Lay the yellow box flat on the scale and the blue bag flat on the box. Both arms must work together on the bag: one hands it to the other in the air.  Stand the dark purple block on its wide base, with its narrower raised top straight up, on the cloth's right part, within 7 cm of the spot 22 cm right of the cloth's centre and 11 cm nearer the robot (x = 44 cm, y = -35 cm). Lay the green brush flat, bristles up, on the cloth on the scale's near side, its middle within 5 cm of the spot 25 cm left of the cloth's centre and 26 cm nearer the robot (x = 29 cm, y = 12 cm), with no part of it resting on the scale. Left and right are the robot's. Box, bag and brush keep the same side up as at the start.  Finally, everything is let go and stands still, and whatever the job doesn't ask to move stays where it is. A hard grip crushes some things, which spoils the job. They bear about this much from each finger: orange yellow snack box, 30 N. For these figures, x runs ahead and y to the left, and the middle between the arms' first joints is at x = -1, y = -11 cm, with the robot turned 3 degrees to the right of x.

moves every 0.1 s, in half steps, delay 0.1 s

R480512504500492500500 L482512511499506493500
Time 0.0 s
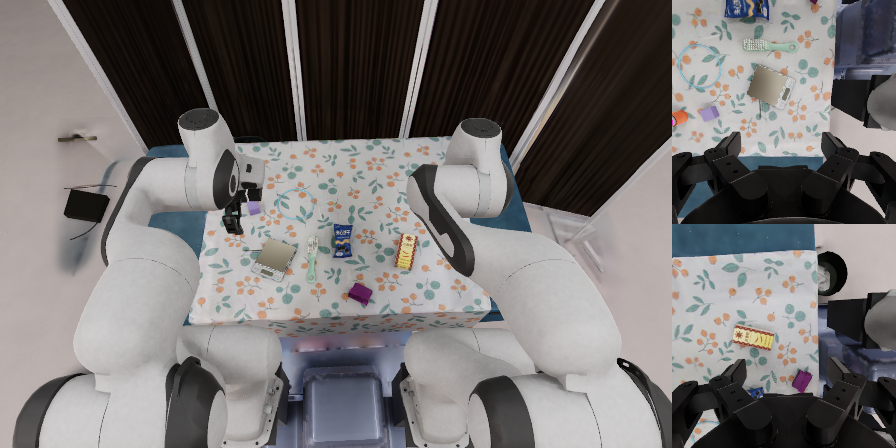C558 R561710375501600496500496400085e562623259 L438705381501600503501503400085e437623260

R461524508500484500500 L462524524499512488500
R428542517500468500464 L432546546498522477500
R405562524502454501464 L410562562495530467500
R386578527499444502467 L395576575492534461500
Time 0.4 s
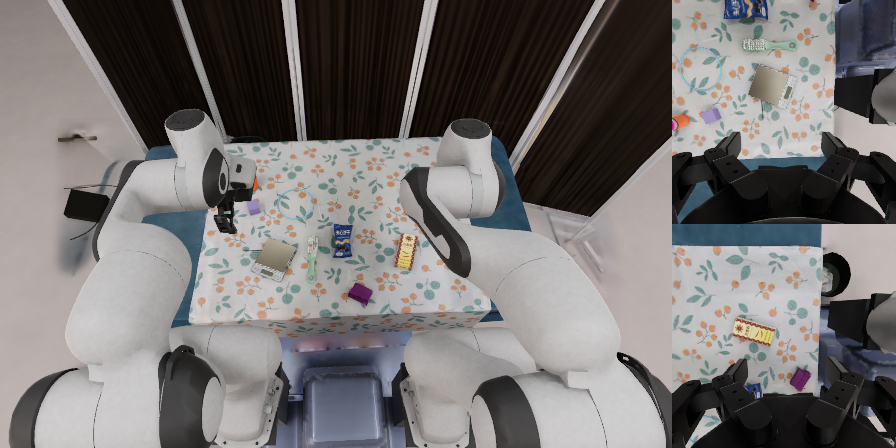C558 R556712376502600497508497400078e563622261 L432707384507600503494503400085e435622264

R380586526499440502476 L391582584489538457500
R379588528498438504485 L392584591486540458500
R380588530498436504494 L396582595485540462500
R380586530498436504500 L411572587484536468500
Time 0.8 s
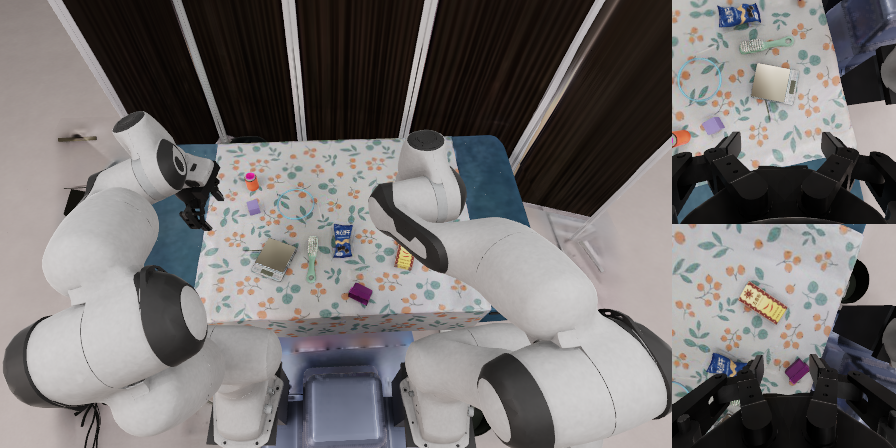C558 R539722379503600499537498407049e565619271 L416718392528596497478503402085e430617285

R379586532497436503500 L424562577483532475500
R376582535497436503500 L454542556488522483500
R374580539497436503500 L478522538492514490500
R373582540497436503500 L494508522494508493500
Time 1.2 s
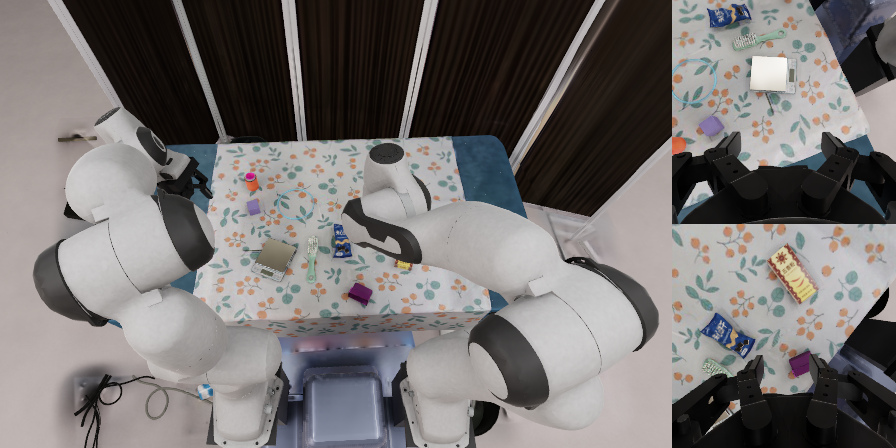C558 R522733382503600500565498424049e562616285 L404727401537592487466500406085e428617310

R373584540497436503500 L504496511498506495500
R375586541497436503500 L505492504499504493500
R376586544497436501500 L506494501501504494500
R378588545497436501500
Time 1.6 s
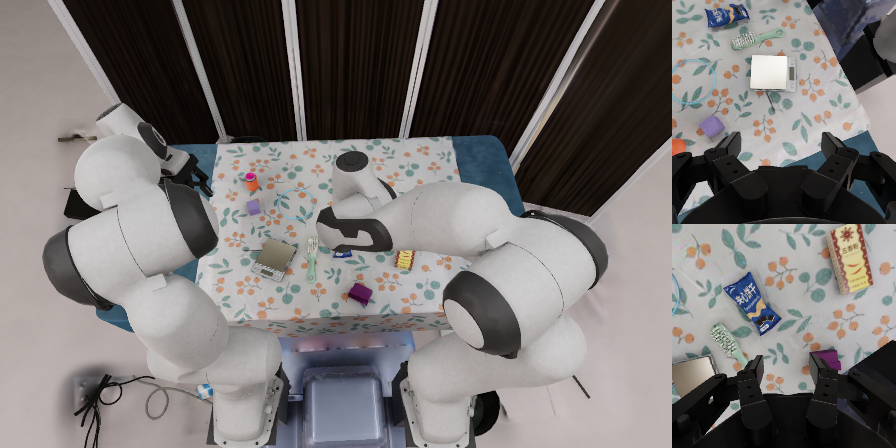C558 R504743386502600500585498447049e555616301 L404727403538591485464500407085e428618315

R376590544497434501500
R381596542499436502500 L502504501
R388602541499436502500 L502504501
R416602534499448502500
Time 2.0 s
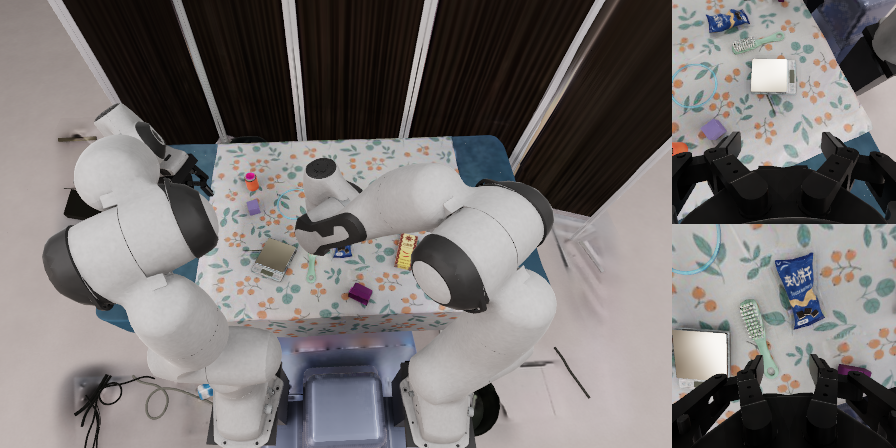C558 R487754390502600501597499476049e547620317 L404727403539591485463500407085e428618315

R439598527497456501500
R466572522497472501500
R481544518499482502500
R487522514501490503500
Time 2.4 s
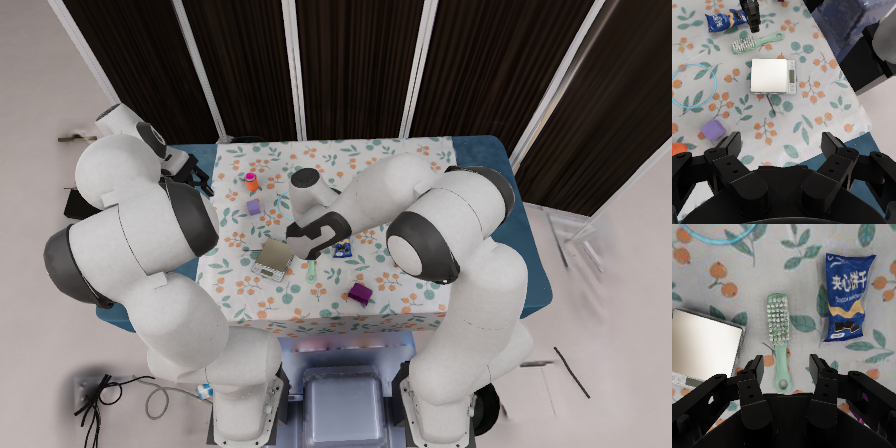C558 R479766392502600499600498495049e540626329 L404727403539591484463500407085e428618316

R492508512502494501500
R496504509
R497506507
R497508505
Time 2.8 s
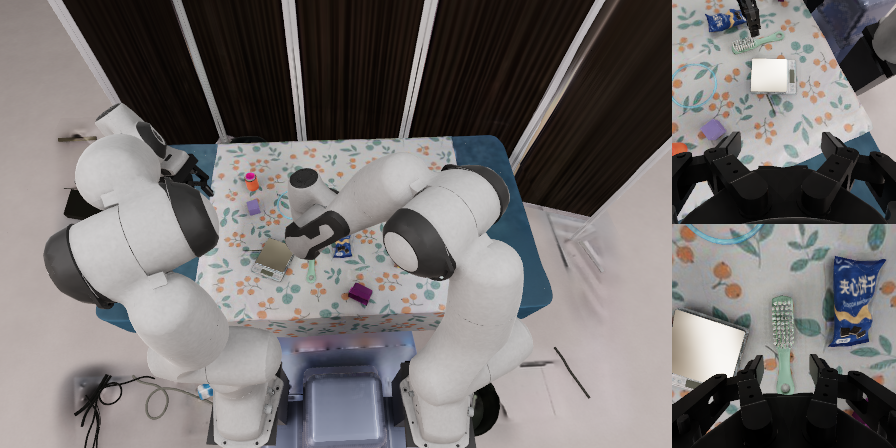C558 R478767393501600500600499498049e539627331 L404727403539591484463500407085e428618316

R498508504
R499508502
R499504502
hold
